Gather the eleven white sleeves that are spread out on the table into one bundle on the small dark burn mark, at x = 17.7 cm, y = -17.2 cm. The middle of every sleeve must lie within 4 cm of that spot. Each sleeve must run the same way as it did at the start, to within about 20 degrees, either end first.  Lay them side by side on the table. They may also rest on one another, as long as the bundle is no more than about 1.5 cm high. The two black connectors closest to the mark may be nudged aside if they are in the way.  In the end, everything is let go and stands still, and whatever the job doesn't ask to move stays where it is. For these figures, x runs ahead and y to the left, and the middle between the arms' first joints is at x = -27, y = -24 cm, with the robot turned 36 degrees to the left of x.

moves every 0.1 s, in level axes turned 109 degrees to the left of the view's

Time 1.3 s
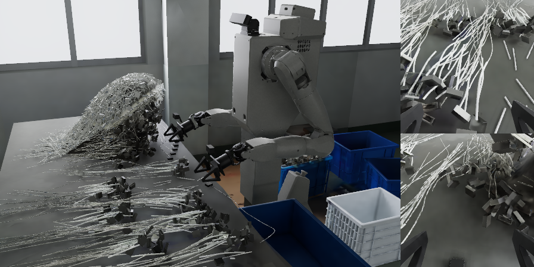C566 R573652325497539592600500504089e573639166 L451654322498538592600501502089e458638163

R497497501498493500500 L495499499
R493495502496487500500 L490499497
R490492505493482498500 L478497494
R488490509491479496500 L470497491
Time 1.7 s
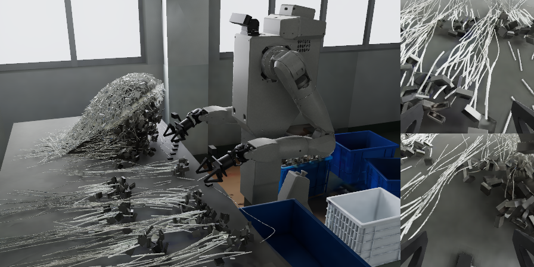C566 R569651325479546587597501523090e585640170 L445653321498538592600501502089e455638162

R479489513488475495460 L460496489
R476489515486473493460 L457495488
R466490517483469490460e583492583 L453495487
R463491520481465486473e605472608 L451495486
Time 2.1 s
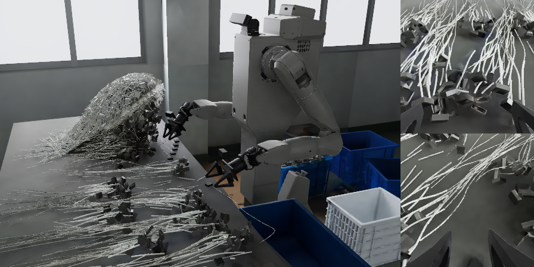C566 R560648329460558570587500550034e605640187 L426650316498538592600501502089e447635159

R458492523479459481488e657414659 L452496486
R451493525476452475500e659376697 L455496487
R446496528474444467500e644342734 L461499488
R444500531471436457500e619315764 L465499489
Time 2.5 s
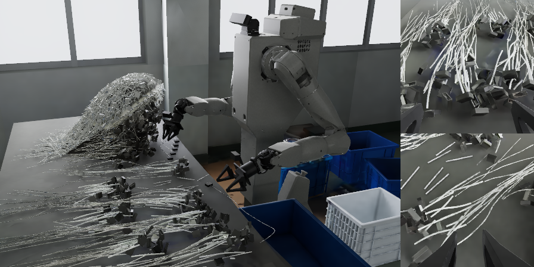C566 R546644333447562558574500567027e620636206 L408647312498538593600501502089e440632157

R441505535471427447500e588298784 L476500493
R440510540471418436500e556279803 L485501495
R439517546474409426500e524263815 L494501498
R438524553478400416500e490252822 L499502499
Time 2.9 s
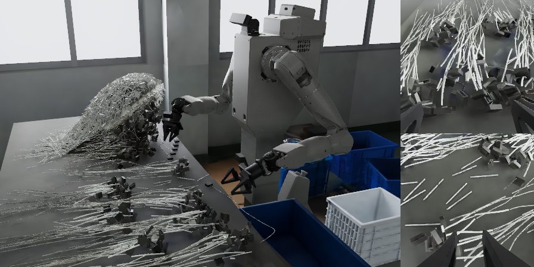C566 R529640335438562548561499579027e625632224 L403646310498538593600501502089e437631156

R435534560484392408500e459251822
R431543567491384401500e427253818
R429555575498376397500e402262809
R426566582506368394500e377272799
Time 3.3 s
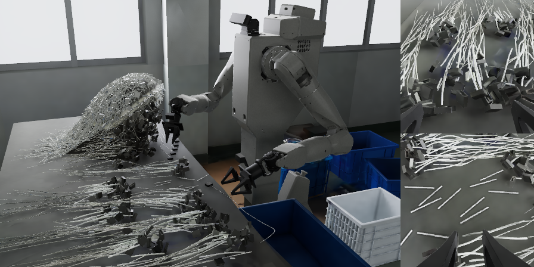C566 R516637335433564538547497588027e626627240 L403646310498538593600501502089e437631156

R425577589514361394500e359286785 Le506503502
R424589596521354394500e340301770 Le507503502
R426600602528349395500e325316754
R427611608534343397500e311331738
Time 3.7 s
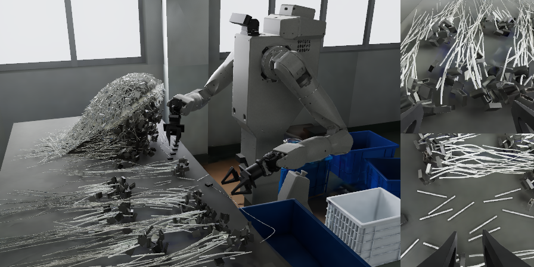C566 R503636335429565528532494595027e626620254 L403647310499538592600502501089e437631156

R432619612539340399500e301346721
R437627616544336401500e291360705
R445631617548335403500e288374688
R453635618551334405500e285388671
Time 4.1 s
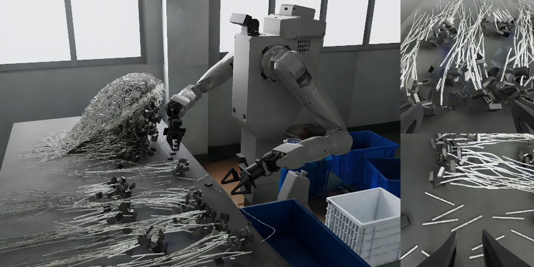C566 R493638335427566517513489599027e624612268 L403646310498538593600502501089e437632156

R463632618552340407500e289397657
R473628617551347410500e293405643
R482622614550354412500e299414628
R490616611549362415500e306423614
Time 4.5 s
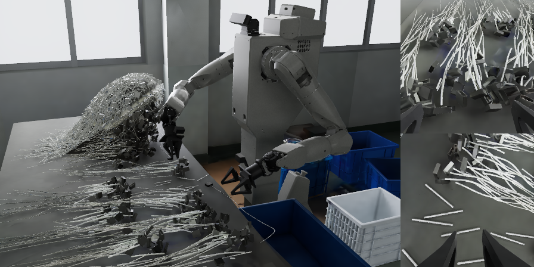C566 R484645338431572503484480597027e616603283 L403646310498538593600502501089e437632156

R497608607547372419500e315433599
R504598602545382423500e326443583
R510586595541395429500e341453567
R514571586536410436500e359463552
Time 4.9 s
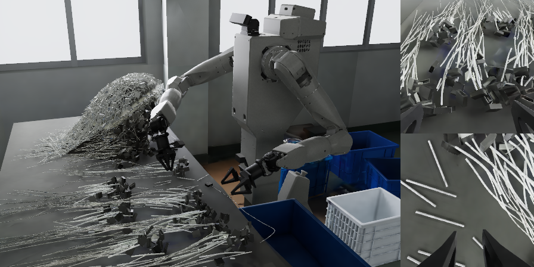C566 R480658347451587491437472573027e599594298 L403646310498538593600502501089e437632156

R517558574531425444500e380471538
R518545563526439452500e401478527
R516531551520454461500e422483518
R511517538514468471500e443487512
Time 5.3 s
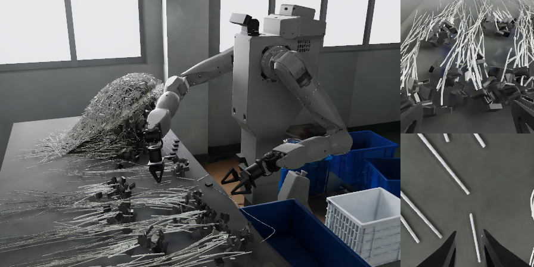C566 R485671360490599495405492529027e580590305 L403646310498538593600502501089e437632156

R503505524509482483500e465492507
R493495510504496496500
R495496500
R502500501
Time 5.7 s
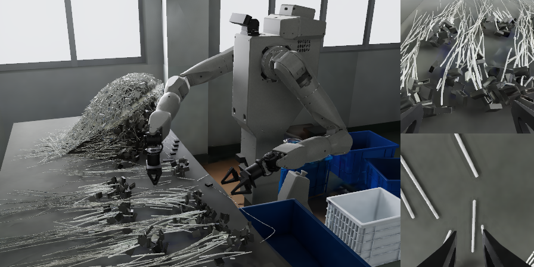C566 R484672363500600500402500517027e572588306 L403646310498538593600502501089e437632156

R501500501
hold
R498500500
hold
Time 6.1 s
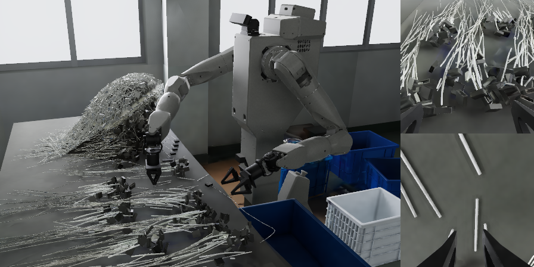C566 R485672364500600500402500518027e572588306 L403646310498538593600502501089e437632156

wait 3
R498502498
R497505497
R496506497e495515492
R497505498e496518491
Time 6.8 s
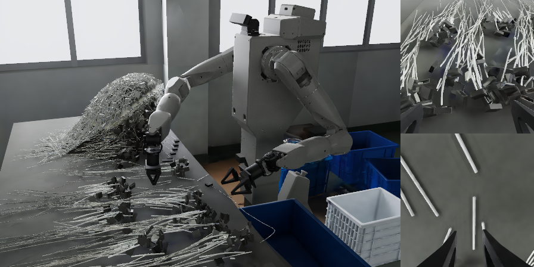C566 R484672365499600501402499520027e571590305 L403646310498538593600502501089e437632156

R498510495
R499512494
R499509498
R498507498
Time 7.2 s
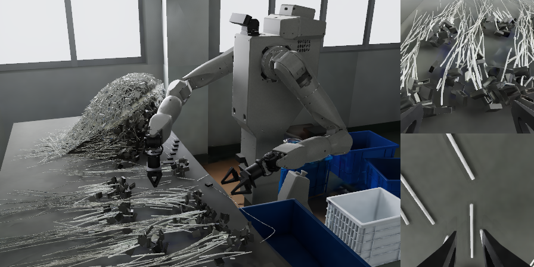C566 R483674363499600500402499520027e570594303 L403646310498538593600502501089e437632156

R497508498e495512493
R498508498e495513493
R498512495
R500510497
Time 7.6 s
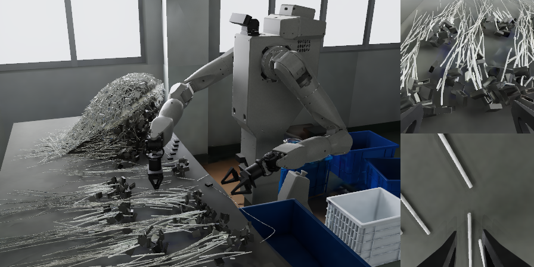C566 R482678362499600500402499520027e568597301 L403646310498538593600502501089e437632156

R500507499
R500507500
R500508500
R501509500
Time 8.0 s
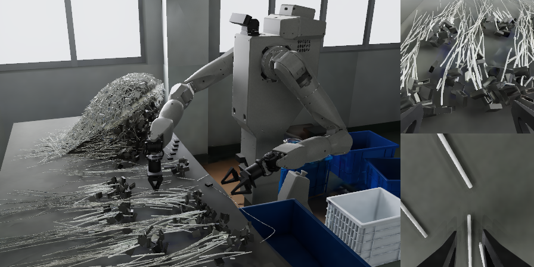C566 R482680363499600500402499520027e567598301 L403646310498538593600502501089e437632156

R501510499
R500510499
R500509499e495509494
R500509500e495509494
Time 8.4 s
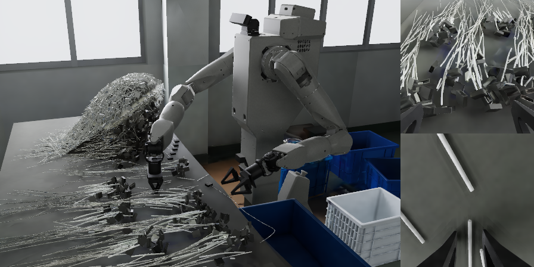C566 R482682363500600500402500519027e566599300 L403646310498538593600502501089e437632156

R501514497
R500500500
hold
hold
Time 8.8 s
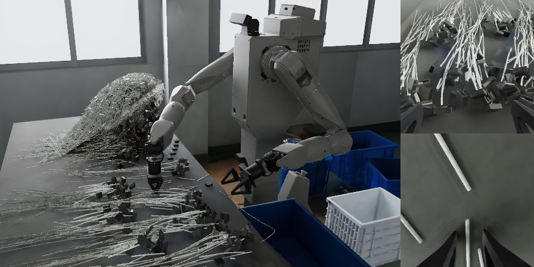C566 R482682363500600500402500519027e565600300 L403646310498538593600502501089e437632156

hold
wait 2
R501502499500500499491
R501503500500500499491
R499503500500500500487
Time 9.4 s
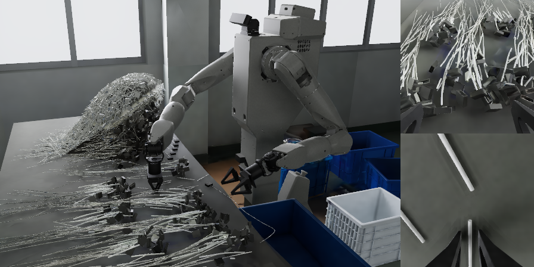C566 R483682363501600500402501519016e566600300 L403646310498538593600502501089e437632156

R498503500500500501492
R498503500500500501487
R499503498500500501493
R498502499
